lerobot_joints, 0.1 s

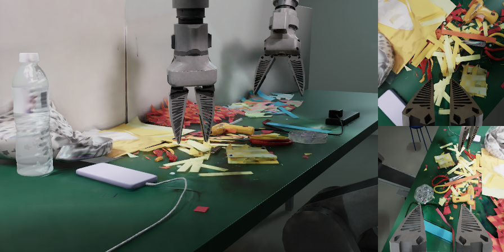R joints 40 -59 -122 -115 40 -26 57, 426 -108 119, -10 36 -93, 97 25 0, 119. L joints -16 63 92 -107 -74 79 -14, 471 263 52, 5 -10 -99, -73 -68 3, 51. Camera -28 1022 239, 55 -82 -18, -83 -55 0
{"right_j1.pos": 40.5, "right_j2.pos": -58.6, "right_j3.pos": -121.8, "right_j4.pos": -115.5, "right_j5.pos": 39.9, "right_j6.pos": -26.4, "right_j7.pos": 56.5, "right_grip.pos": 99, "left_j1.pos": -16.2, "left_j2.pos": 63.3, "left_j3.pos": 92.3, "left_j4.pos": -107.2, "left_j5.pos": -74.0, "left_j6.pos": 78.7, "left_j7.pos": -14.5, "left_grip.pos": 43}

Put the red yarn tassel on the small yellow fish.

{"right_j1.pos": 40.5, "right_j2.pos": -58.6, "right_j3.pos": -121.8, "right_j4.pos": -115.5, "right_j5.pos": 39.9, "right_j6.pos": -26.4, "right_j7.pos": 56.5, "right_grip.pos": 100, "left_j1.pos": -20.4, "left_j2.pos": 59.4, "left_j3.pos": 96.4, "left_j4.pos": -101.6, "left_j5.pos": -70.5, "left_j6.pos": 77.5, "left_j7.pos": -18.6, "left_grip.pos": 42}
